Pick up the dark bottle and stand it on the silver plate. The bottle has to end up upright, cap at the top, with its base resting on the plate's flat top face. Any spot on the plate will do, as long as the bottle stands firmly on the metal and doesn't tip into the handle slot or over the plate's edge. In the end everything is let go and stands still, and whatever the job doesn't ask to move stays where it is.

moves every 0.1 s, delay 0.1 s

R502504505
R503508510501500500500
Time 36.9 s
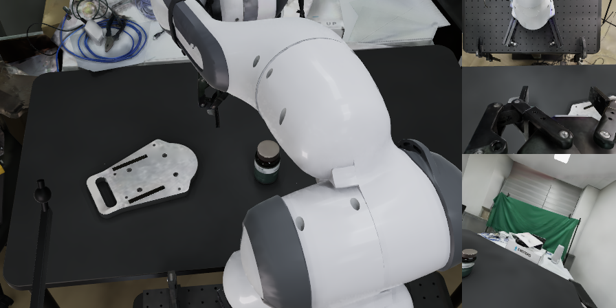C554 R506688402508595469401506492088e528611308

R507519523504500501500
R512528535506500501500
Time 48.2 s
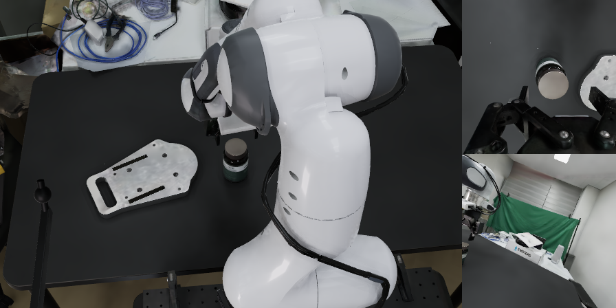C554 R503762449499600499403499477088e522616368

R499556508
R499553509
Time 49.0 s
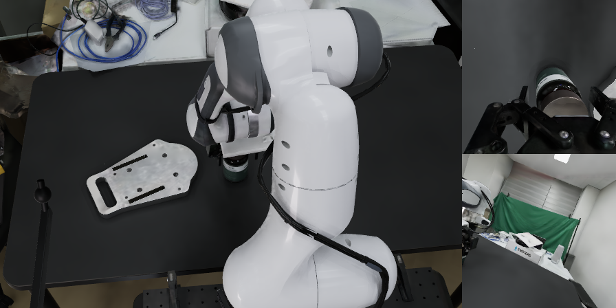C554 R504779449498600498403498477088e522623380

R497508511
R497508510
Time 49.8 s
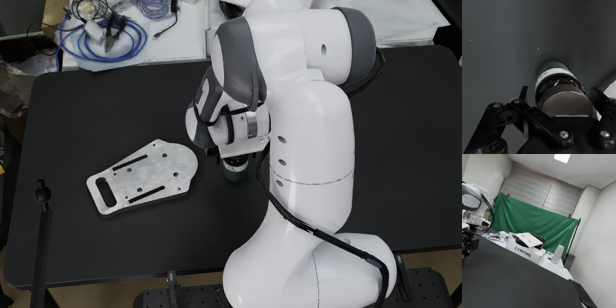C554 R503781452499600500403499477088e520626383

R501497499
R501497498
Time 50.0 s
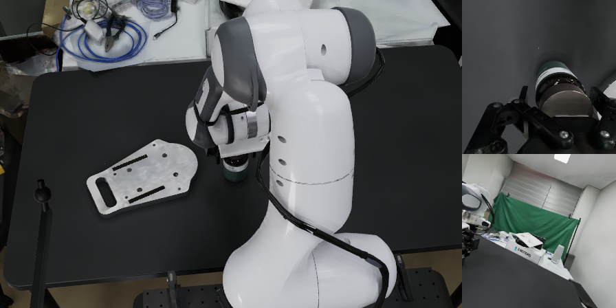C554 R503781452499600500403499477088e520626383

R500498498
R500498498
R500498498
R500498498
R500498498
R500498498
R500498498
R500498498
R500498498
R500498498
R501498497
R501499497
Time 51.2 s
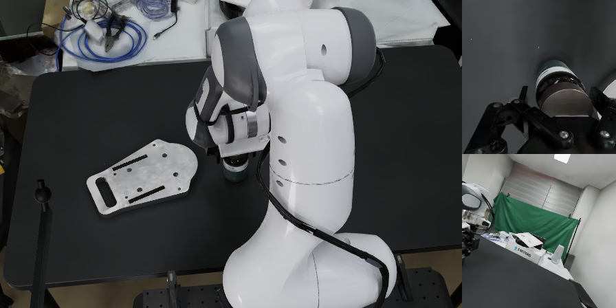C554 R503781452499600501403499477088e520625383

R500499498
hold
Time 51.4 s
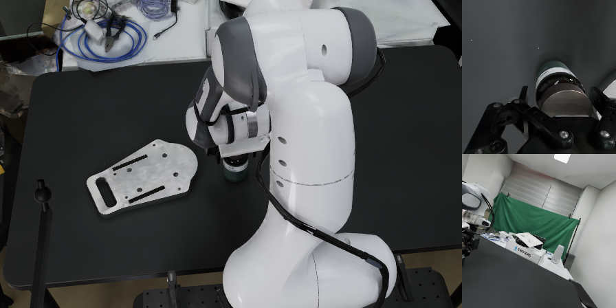C554 R503781452499600500403500477088e520625383

hold
hold
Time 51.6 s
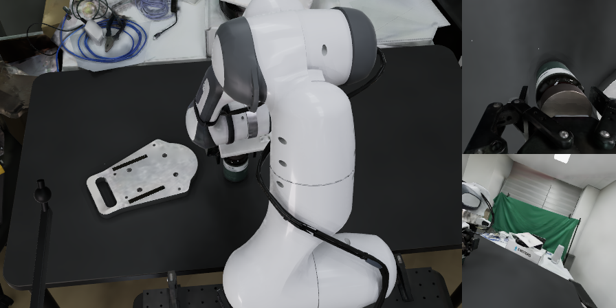C554 R503780452499600501403500477088e521625383

hold
R500501500499500500460
R500501500499500500460
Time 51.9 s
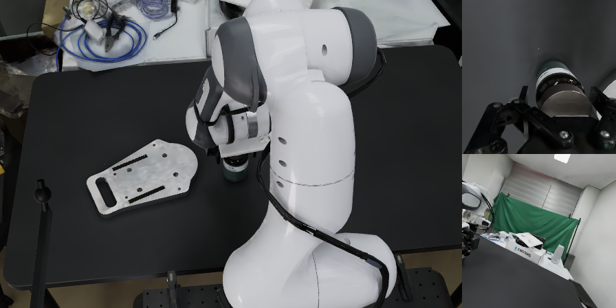C554 R503780452499600501403500477085e521625383

R500501500499500500460
R500501500499500500460
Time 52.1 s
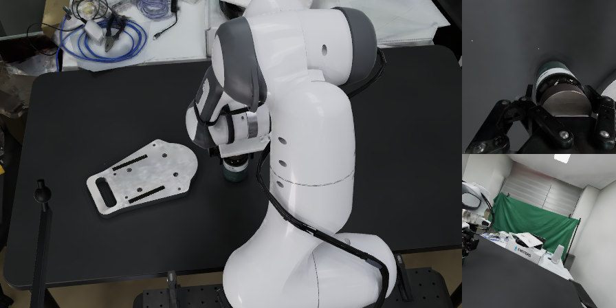C554 R503780451499600500403500477066e521625383

R500501500500500500460
R500501500500500500460
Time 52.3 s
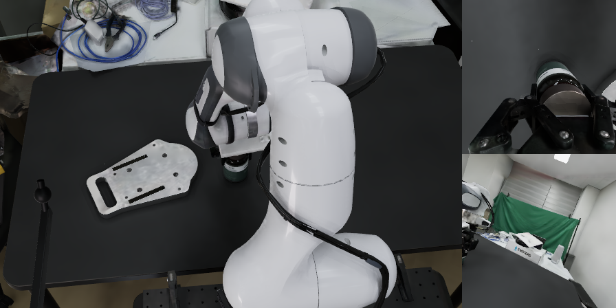C554 R503780451499600500403500477065e521625383

R500501500500500500460
R500501500500500500460
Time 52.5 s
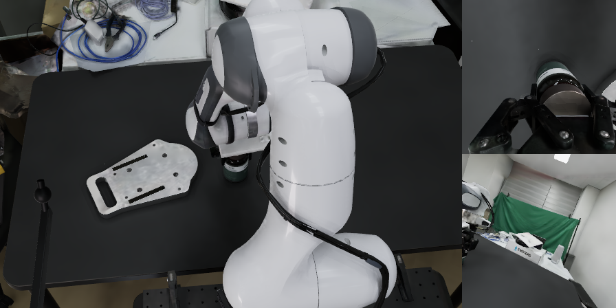C554 R503780451499600500403500477065e521625383

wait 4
R500496500
R500491500500498500490
R498478500500496500490
R497464501500494500490
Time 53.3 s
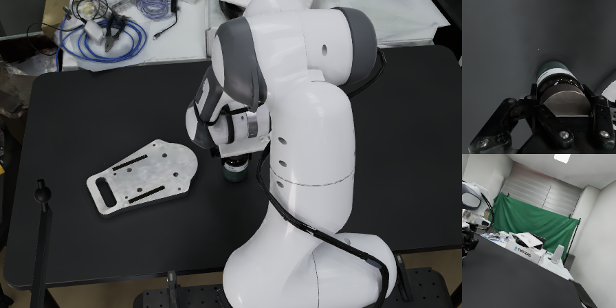C554 R503780451500600499403499476065e521625382

R486448502501491500490
R476437502501489500490
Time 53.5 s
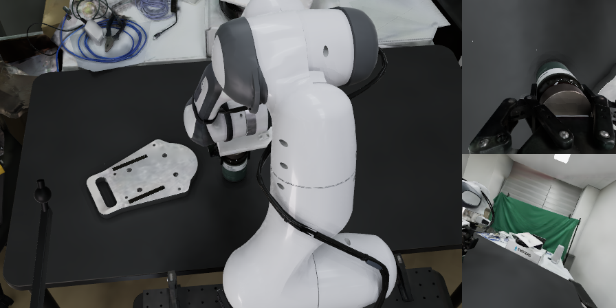C554 R502776451500600499404499474065e521623379

R455443500501487500490
R439454499501486500490
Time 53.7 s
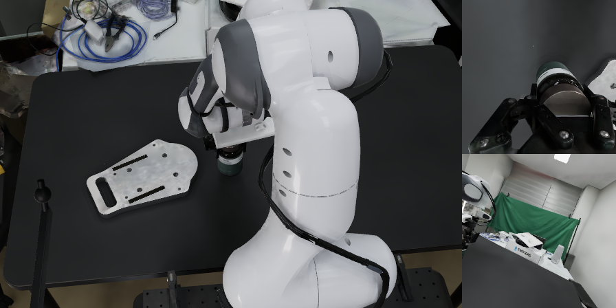C554 R497768451500600499405500469065e520619374

R426471499501485501490
R419485500501485501490
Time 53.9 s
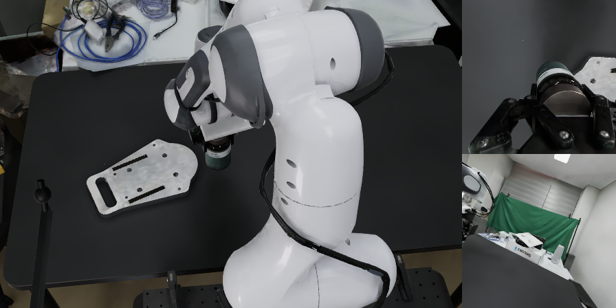C554 R486762450500600499408499461065e518618371

R419495501501487500490
R420502504501488500490
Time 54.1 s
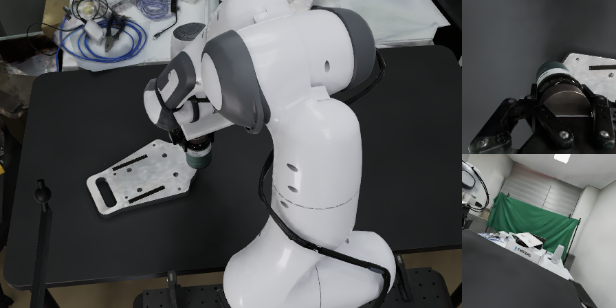C554 R474760448499600499411499454065e516618370

R428512507501490500490
R435519509500491500490
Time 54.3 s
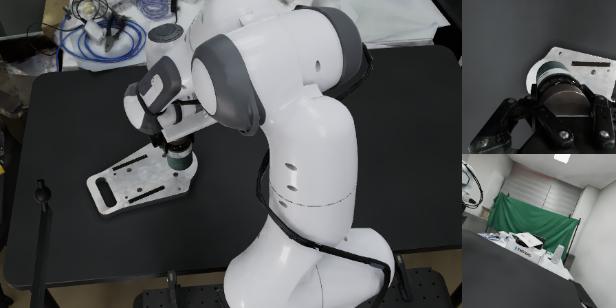C554 R463761447500600500414500448065e512619372

R451526511500494500490
R463531512500496500490
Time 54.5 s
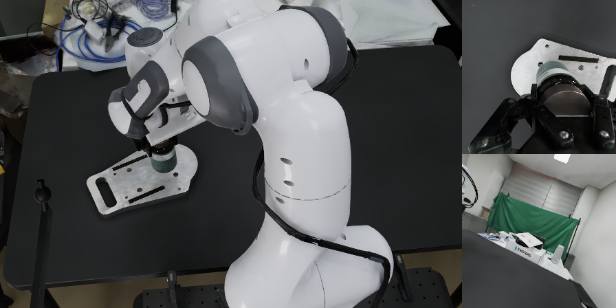C554 R454765446500600499417499444065e508623376

R477528513
R485523513
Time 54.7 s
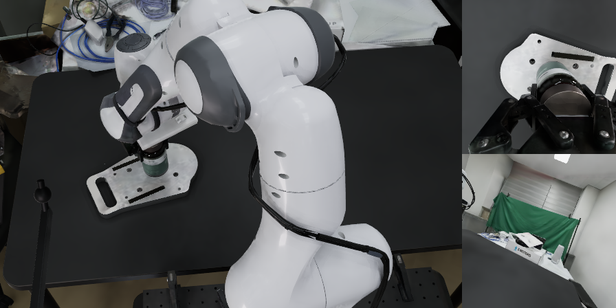C554 R452768446500600498418499443065e507625378

R490514514
R492507514503500501490
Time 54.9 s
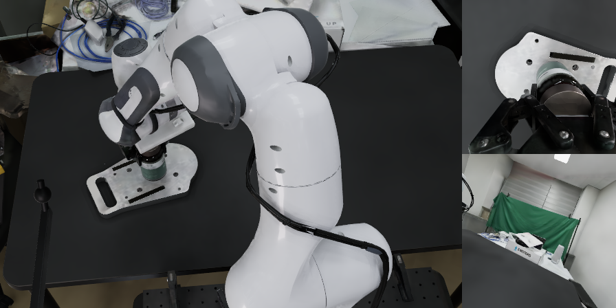C554 R451771446501600497418499443065e506627380

R492502513503500501490
R492500513503500501490
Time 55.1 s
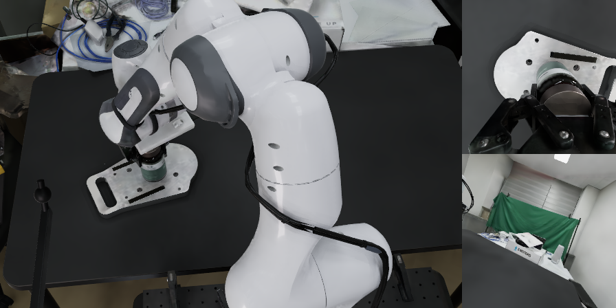C554 R451771446501600497418499443065e506627381

R492500512503500501490
R493501511503500501490
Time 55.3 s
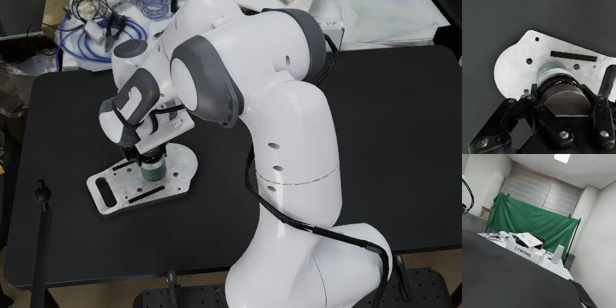C554 R451771447501600498418499443065e506627381

R494501509
R496502506
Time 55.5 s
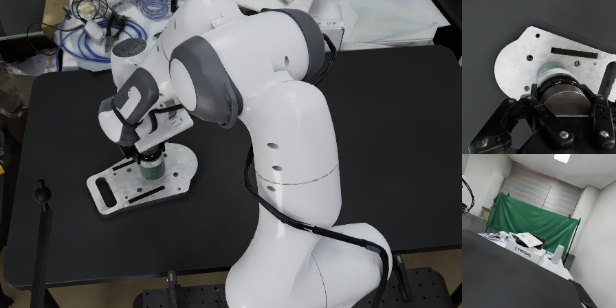C554 R450771449500600499418500443065e505628381

R498502503
R499501502
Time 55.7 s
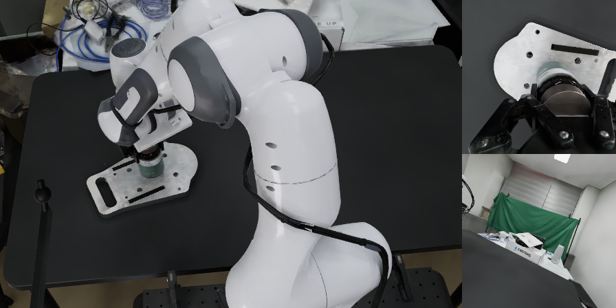C554 R449771449500600500418500443065e505628381

hold
hold
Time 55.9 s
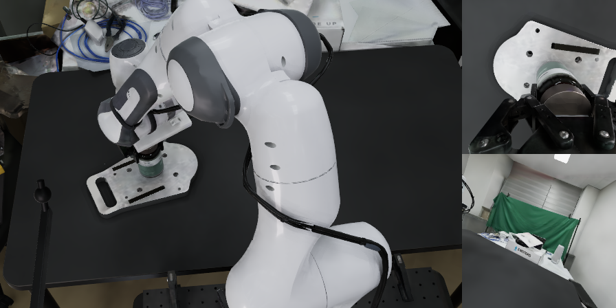C554 R449772450500600500418500443065e505629382

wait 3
R501502499
R501505499
R501507499
R501510499
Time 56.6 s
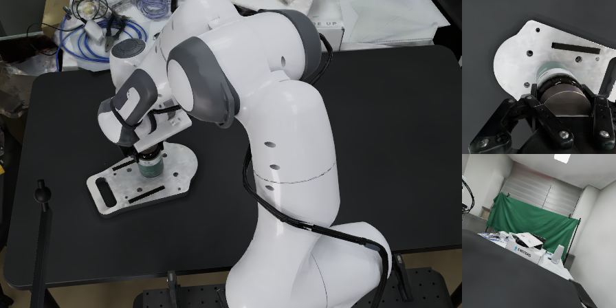C554 R449772450500600500418500443065e504629382

R500511499
R500511499
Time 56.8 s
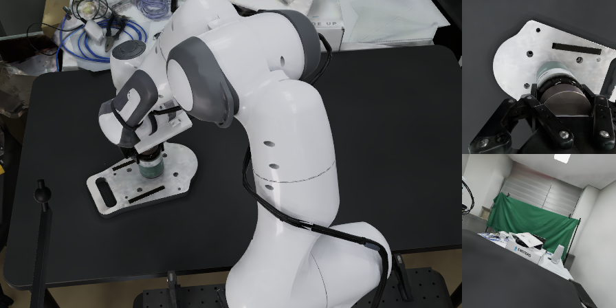C554 R450774450500600500418500443065e504629383

R500511499
R499511500
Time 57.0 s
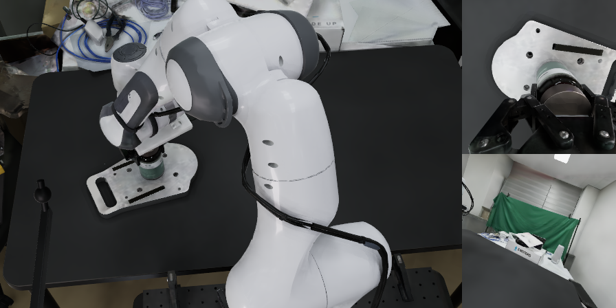C554 R450775449500600500418500443065e504630383

R499510500
R499511500
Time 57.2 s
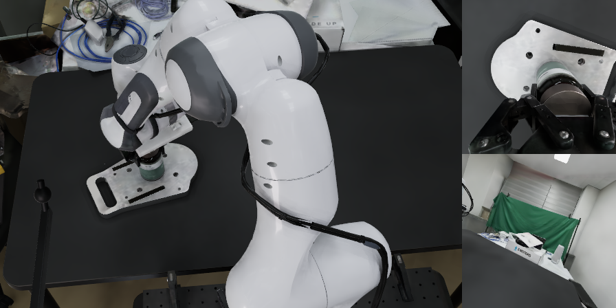C554 R449775450500600500418500443065e504630383

R500514500
R500516499
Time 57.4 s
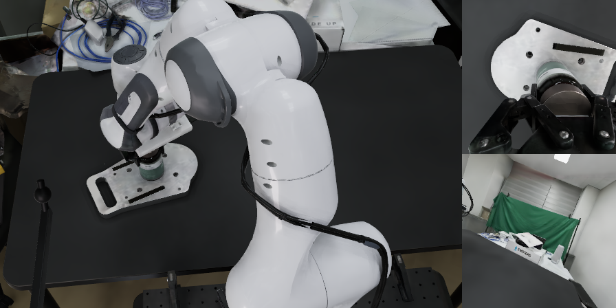C554 R449775450500600500418500443065e504630383

R500519499
R500500500
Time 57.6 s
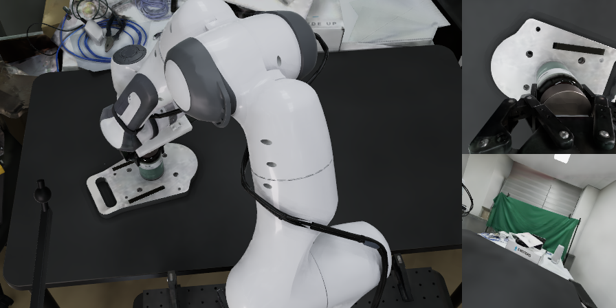C554 R449775450500600501418500443065e503630383

R500500500500500500490
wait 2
R500500500500500500524
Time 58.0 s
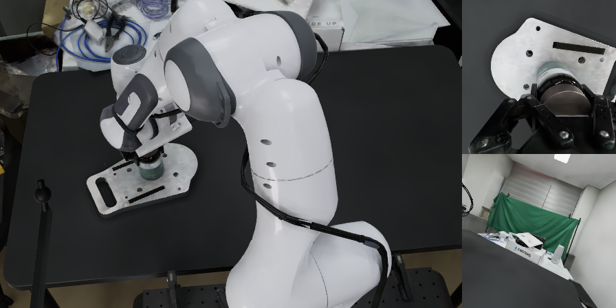C554 R449775450500600501418500443065e503630383

R500500500500500500524
R500500500500500500524
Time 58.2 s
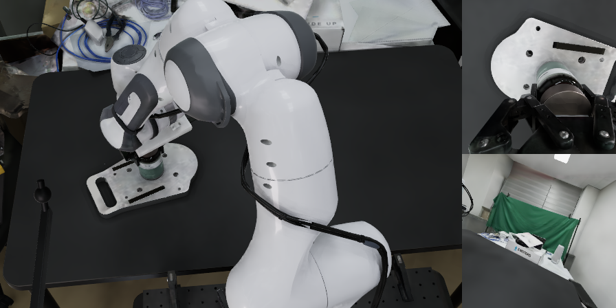C554 R449775450500600501418500443071e503630383

R501501499500500500516
R501502498499500500508
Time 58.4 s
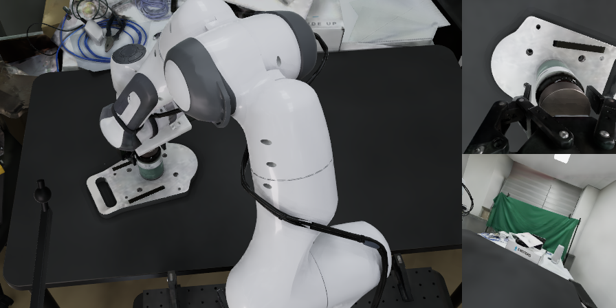C554 R449775451500600501418500443088e503630383

R502502497
R502502497
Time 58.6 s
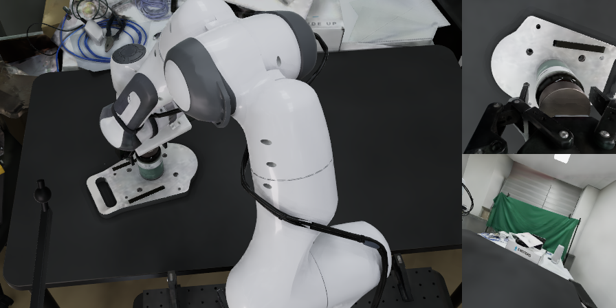C554 R449775451500600501418500443088e503630383

R502502497
R502502497
R502502497
R502501498
R501500498
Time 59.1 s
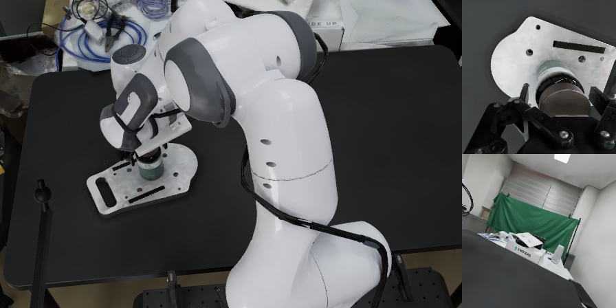C554 R449775450500600501418500443088e503631384

R501494499
R501488499
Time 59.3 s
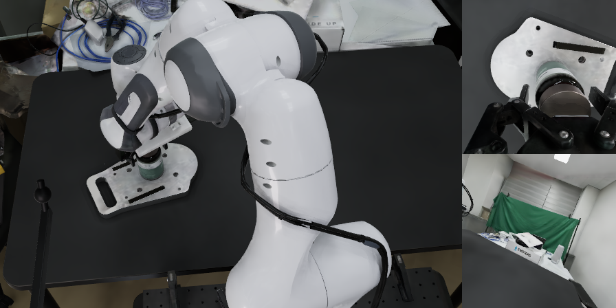C554 R449776450500600501418500443088e503630383

R501472499
R500456499
R500439498
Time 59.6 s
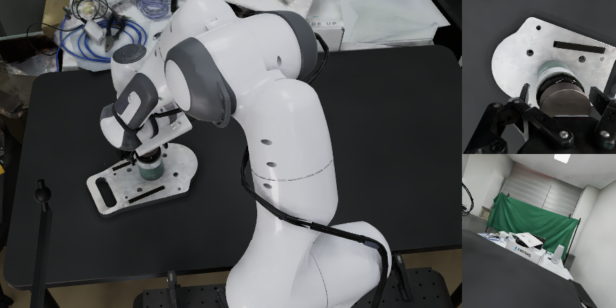C554 R449773451500600501418500443088e504629382

R501429497
R501437495
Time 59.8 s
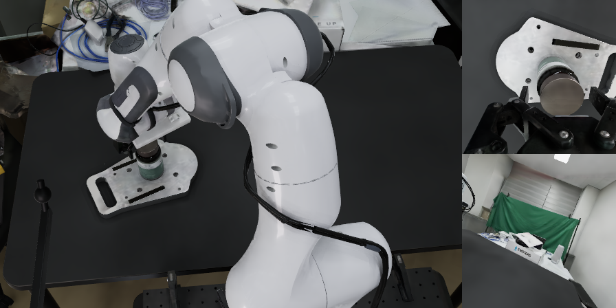C554 R449764451500600501417501444088e506626378

R502449494
R503469493
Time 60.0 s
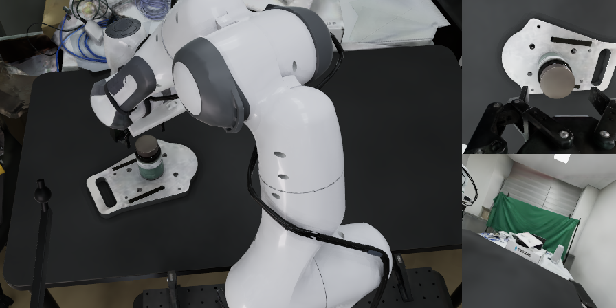C554 R448756452500600502417501444088e508622375

R503484493
R503493493
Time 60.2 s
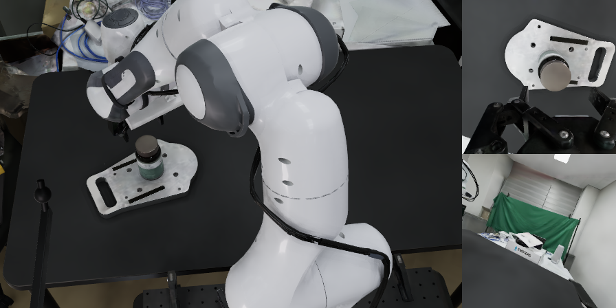C554 R449753452500600502417501444088e508621373

R502496493
R501495494
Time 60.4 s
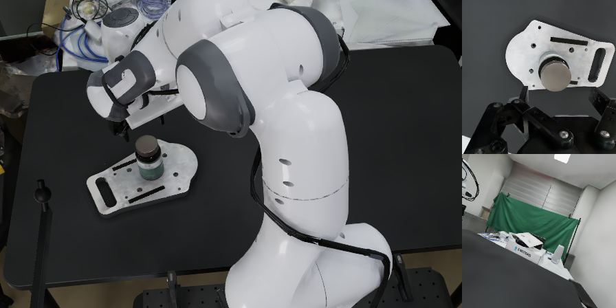C554 R449753451501600502417501444088e509621372

R500494494
R501494495
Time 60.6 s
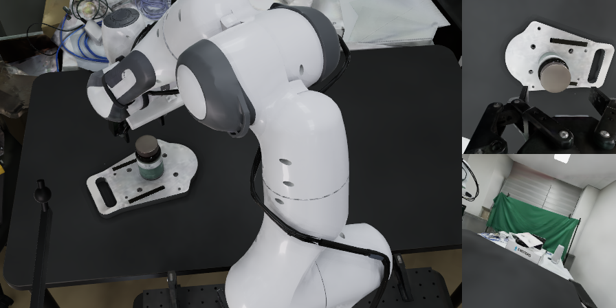C554 R449753451500600501417500444088e509621372

R501494497
R501496498
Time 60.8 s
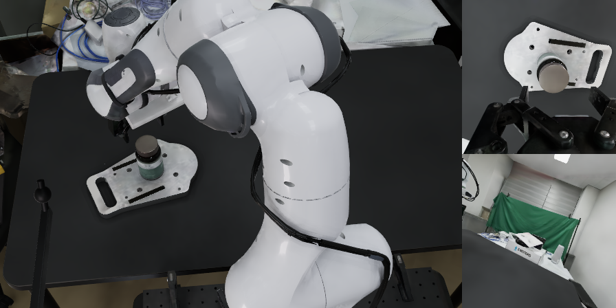C554 R449752450499600500418500443088e509620372

R501498499
hold
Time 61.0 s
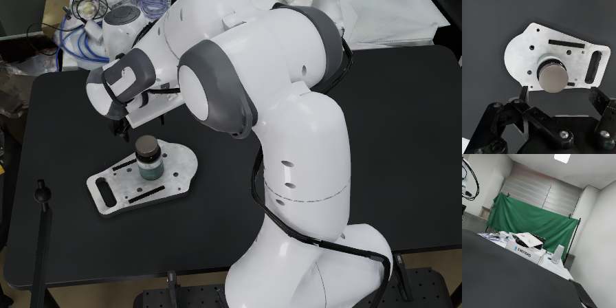C554 R449751450499600500418500443088e509620371

hold
hold
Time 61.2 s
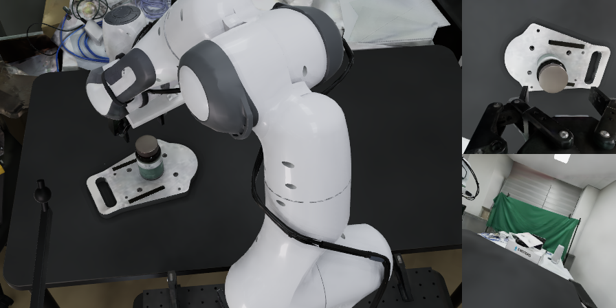C554 R449751450500600500418500443088e509620371

hold
hold
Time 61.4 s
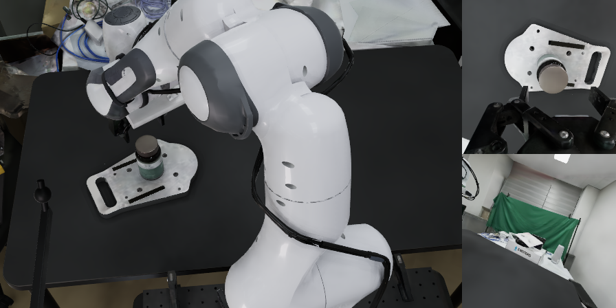C554 R449751450500600500418500443088e509620371

hold
hold
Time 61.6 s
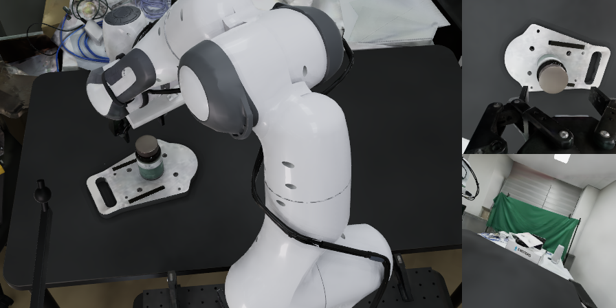C554 R449751450500600500418500443088e509620371

hold
hold
